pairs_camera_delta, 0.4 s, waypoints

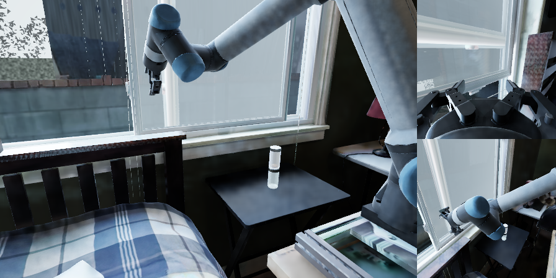R -208 -201 858, -35 38 86, 24 92 -30, 85. Camera 365, 0 -95 -30

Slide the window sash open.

done
